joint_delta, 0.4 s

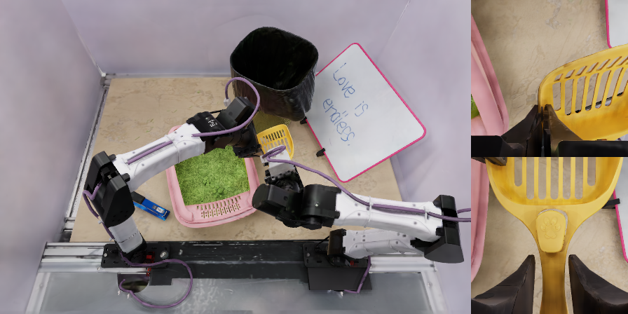R joints 77 61 52 -52 59 35, 180 -139 207, 89 3 -46, 21 -91 35, 24. L joints -52 99 89 -40 0 -60, 263 -70 201, 38 -49 -78, 4 -84 55, 3. Camera -163 1 946, 48 0 -88, 0 -100 0

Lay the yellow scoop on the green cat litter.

R499503499498500497483 L500500500501500502533
